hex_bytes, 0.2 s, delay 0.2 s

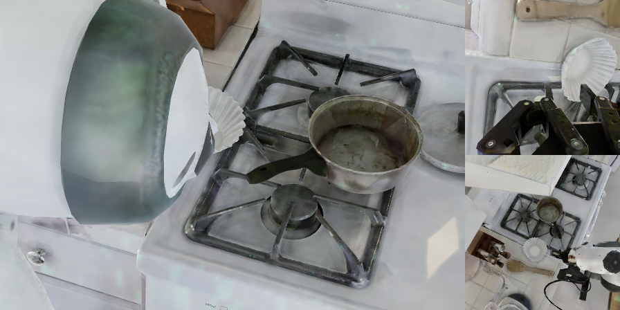R -70 739 721, 9 89 45, 8 -45 89, 40. Camera 852, 1 73 68, 100 -1 0

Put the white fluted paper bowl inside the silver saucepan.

8047FF8157FC7F58148C5
